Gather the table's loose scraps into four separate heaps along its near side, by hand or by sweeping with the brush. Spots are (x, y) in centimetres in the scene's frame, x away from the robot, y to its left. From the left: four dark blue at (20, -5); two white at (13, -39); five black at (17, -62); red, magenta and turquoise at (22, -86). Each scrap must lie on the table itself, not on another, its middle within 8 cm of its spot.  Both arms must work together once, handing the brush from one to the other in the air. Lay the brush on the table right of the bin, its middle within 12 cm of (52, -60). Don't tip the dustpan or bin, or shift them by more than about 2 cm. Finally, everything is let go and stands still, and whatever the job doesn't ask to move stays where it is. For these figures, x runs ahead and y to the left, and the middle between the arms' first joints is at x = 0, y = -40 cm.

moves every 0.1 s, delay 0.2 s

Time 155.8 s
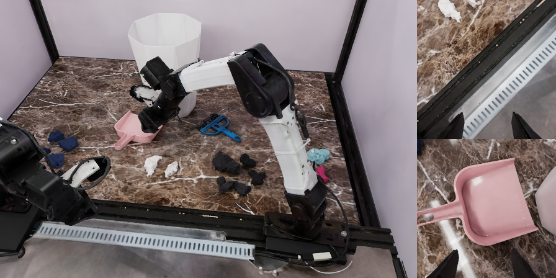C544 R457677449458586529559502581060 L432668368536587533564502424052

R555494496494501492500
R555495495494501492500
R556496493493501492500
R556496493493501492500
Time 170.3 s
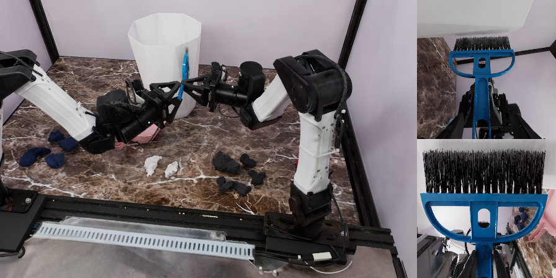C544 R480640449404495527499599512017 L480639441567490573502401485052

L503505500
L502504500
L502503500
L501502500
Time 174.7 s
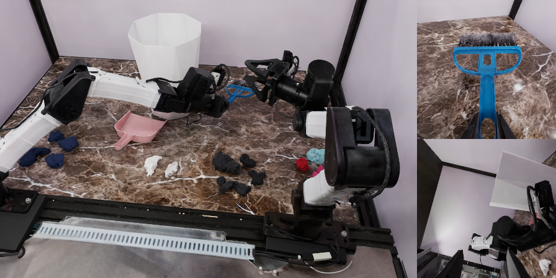C544 R523622441418490556504598522049 L513676472560553560577483439018

R510522499490502501500 L495526503500501512490
R511521499490502501500 L498521505500500508490
R510520499491502501500 L499520506500499506490
R509521500491501502500 L498517506500499505490
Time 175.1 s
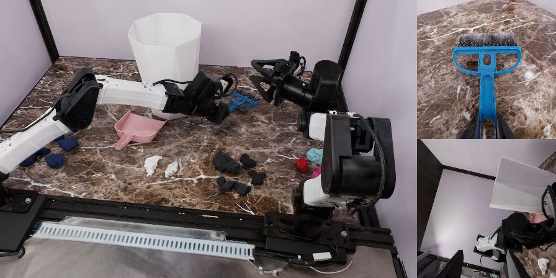C544 R526622440419491559504598521049 L513684473554561558575496434018

R508521501491501502500 L498513505500499504490
R508521501491501502500 L498511504500499504490
R508520500492502501500 L499510504500499503490
R508519500492502501500 L500510504500499503490
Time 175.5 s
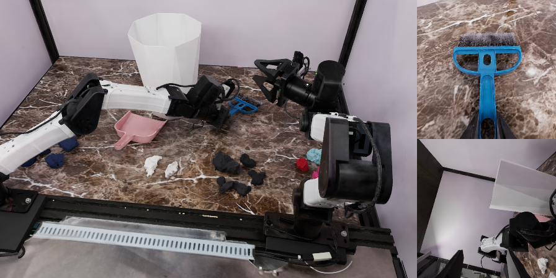C544 R528622440420491560504598520049 L514689474553562558575498434018

R507520500492501501500 L498509503500498503490
R505521501492501501500 L497508503499498503490
R504522502491501501500 L495505502499498503490
R503522502491501502500 L496503502500498502490
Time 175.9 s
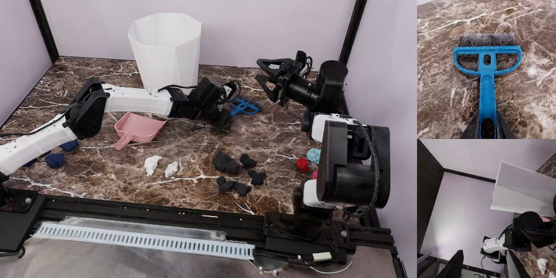C544 R529621439421491561505598521049 L515691475553562558574499433018

R504522502491501501500 L496502502
R503519502493501501500 L496502501
R503513502495500501500 L497502501
R501508502 L497502501
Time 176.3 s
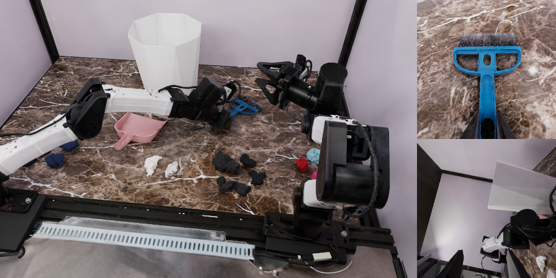C544 R530624439421493561504599517049 L515692475552563558574500433018

R500503501 L497501501
L498500501
R500496499
R500496499
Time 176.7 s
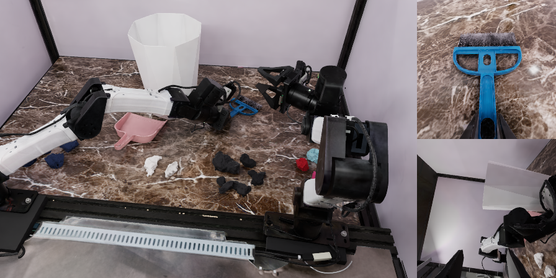C544 R530627440422496562503599511049 L514692475551563558575501433018

R500496499
R500497499
R500498500
hold
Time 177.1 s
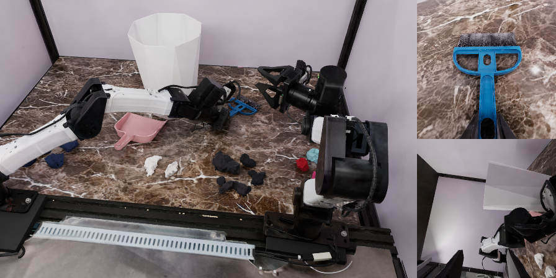C544 R530627440422495562503599512049 L514692475550563559575502434018

hold
L501501499499500500533
L501501500499500500533
L495483493499500500530
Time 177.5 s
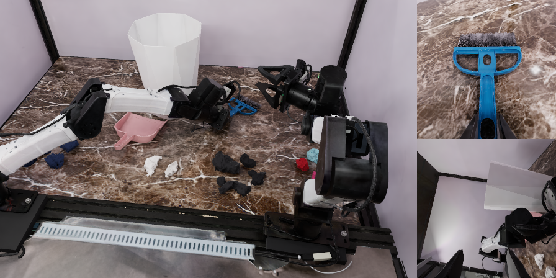C544 R530626440421494561503599513049 L514692476550563559575501434019

L488466486
L482449479
L480429476
L489431483502500496500
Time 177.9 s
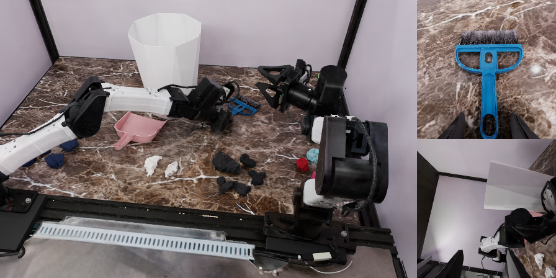C544 R530626440421494561503599513049 L511692474548565558576502435050

L492424480503501495500
L490426478502501496500
L489447480
L492460485
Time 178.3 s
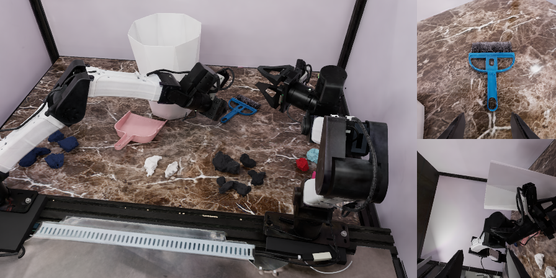C544 R530626440421494561503599513049 L507676471548565559576502435050

L495473490
L495483493
L497485494
L500483496501501497500
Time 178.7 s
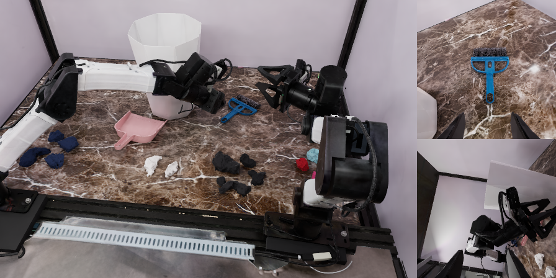C544 R530626440421494561503599513049 L505669468548565558576502435050

L502484498502501497500
L502491499
L503498501
L502503502
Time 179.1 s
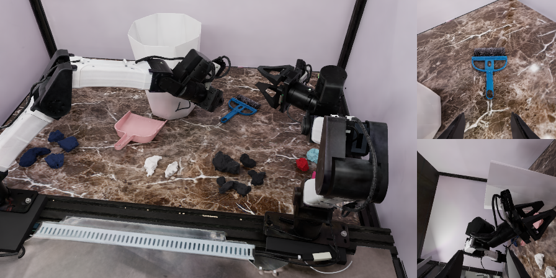C544 R530626440421494561503599513049 L504664466549565558576502435050

L502503502
L502503501
L502503501
L501503501
